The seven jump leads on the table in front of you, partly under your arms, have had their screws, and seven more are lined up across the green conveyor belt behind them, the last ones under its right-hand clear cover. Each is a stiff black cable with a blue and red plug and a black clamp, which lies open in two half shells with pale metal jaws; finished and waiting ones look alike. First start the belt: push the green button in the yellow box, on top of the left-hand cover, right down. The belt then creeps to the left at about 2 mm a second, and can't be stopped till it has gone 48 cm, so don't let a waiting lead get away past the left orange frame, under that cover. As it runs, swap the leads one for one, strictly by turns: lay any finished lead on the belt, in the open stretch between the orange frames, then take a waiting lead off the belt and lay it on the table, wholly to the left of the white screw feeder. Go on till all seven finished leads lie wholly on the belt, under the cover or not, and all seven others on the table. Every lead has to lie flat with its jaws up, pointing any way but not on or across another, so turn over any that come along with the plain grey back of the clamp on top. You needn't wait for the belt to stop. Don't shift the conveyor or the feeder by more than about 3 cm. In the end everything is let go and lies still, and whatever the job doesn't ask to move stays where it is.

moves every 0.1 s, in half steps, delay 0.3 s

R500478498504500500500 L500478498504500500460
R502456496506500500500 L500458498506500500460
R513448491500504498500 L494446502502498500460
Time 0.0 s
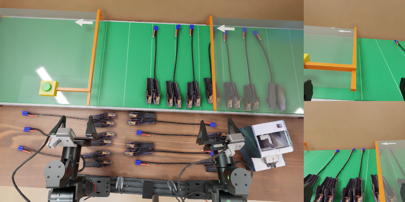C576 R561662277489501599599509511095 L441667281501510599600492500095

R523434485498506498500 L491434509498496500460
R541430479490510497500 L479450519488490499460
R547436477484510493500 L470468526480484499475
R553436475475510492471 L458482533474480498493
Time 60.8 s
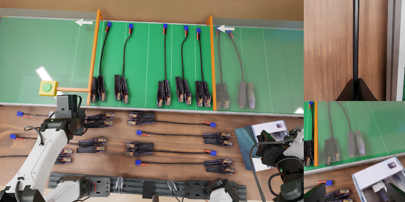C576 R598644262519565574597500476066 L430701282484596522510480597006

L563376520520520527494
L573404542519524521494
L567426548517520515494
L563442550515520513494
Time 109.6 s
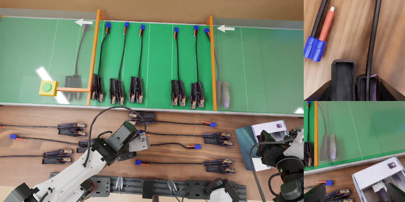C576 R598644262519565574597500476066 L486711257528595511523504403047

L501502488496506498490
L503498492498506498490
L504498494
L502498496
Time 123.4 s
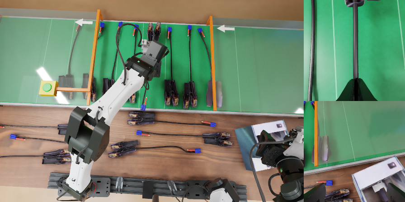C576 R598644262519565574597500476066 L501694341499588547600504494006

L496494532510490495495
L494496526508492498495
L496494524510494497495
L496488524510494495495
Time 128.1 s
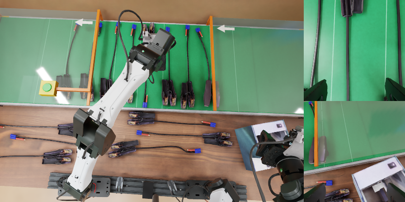C576 R598644262519565574597500476066 L507674338498589546600502501064

L541560451480494499500
L535548456484494497500
L529542458484494497500
L527548456484496499500
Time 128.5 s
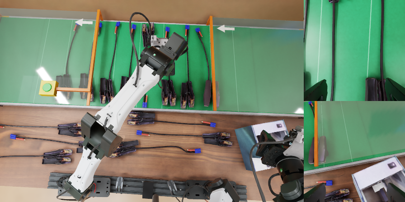C576 R598644262519565574597500476066 L514679330496592540600503503064

L527552456482498501500
L518556465484498501500
L508560473484498503500
L503560478486500503500
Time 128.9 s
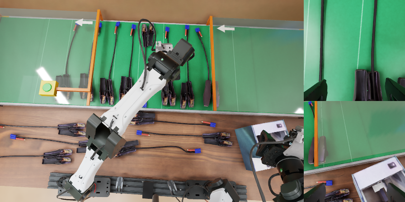C576 R598644262519565574597500476066 L518680327497593538600500506064

L503558482488500503500
L503556480488502503500
L503550480490502503500
L501550480490502503500
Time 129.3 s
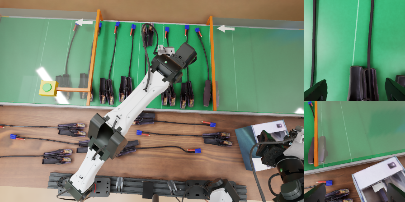C576 R598644262519565574597500476066 L519685326497593536600501507064

L501540478490502503500
L501528480490502501500
L503522482492502501500
L503522482492502501500
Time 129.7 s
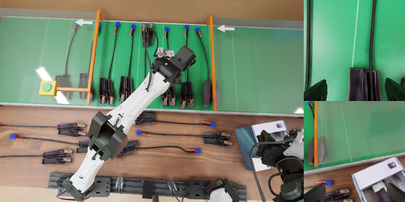C576 R598644262519565574597500476066 L519689326496594535600502507064

L503522482492502501500
L503522482492502501500
L503518484492502501500
L503508490
L502506494
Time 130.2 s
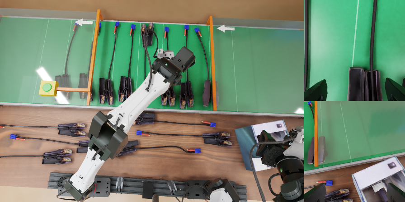C576 R598644262519565574597500476066 L519690325496594533600502506064

L500506496
L498504496
L498504496
L498504498
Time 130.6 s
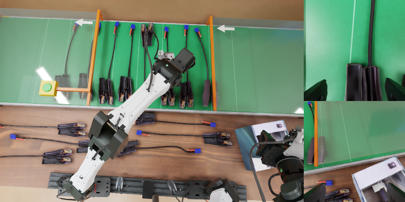C576 R598644262519565574597500476066 L519691324497595532600501506064

L498504498
L498504498
hold
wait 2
L502518500
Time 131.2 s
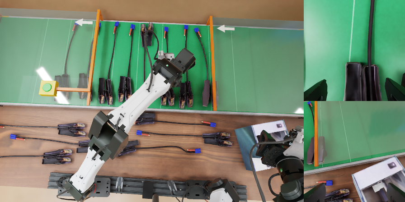C576 R598644262519565574597500476066 L519691323497595531600502506064

L502532498
L504530500
L504526502502498500500
L506520506
L504522504
L502518504
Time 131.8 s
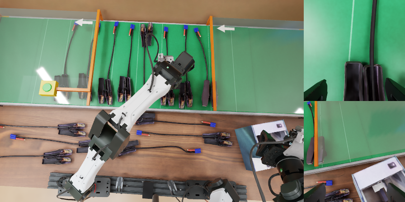C576 R598644262519565574597500476066 L519696322496595530600503506064

L502516506
L502516506
L500516506
L500514506
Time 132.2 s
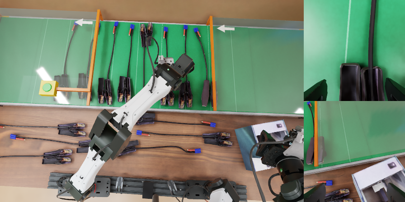C576 R598644262519565574597500476066 L520699322496595530600502506064

L500512506
L502508508
L500506506
L500504506
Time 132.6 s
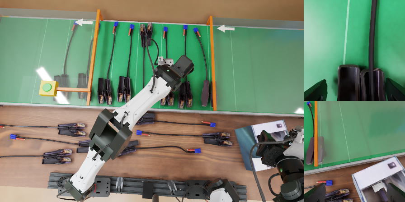C576 R598644262519565574597500476066 L520701322496595530600502506064

L500504506
L502500508
L502500508
L500500506
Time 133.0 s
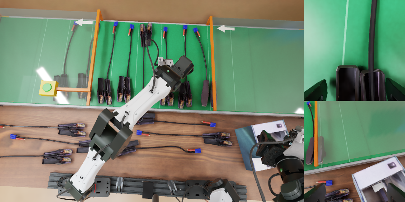C576 R598644262519565574597500476066 L519702322496595530600503506064

L500500506
hold
hold
hold
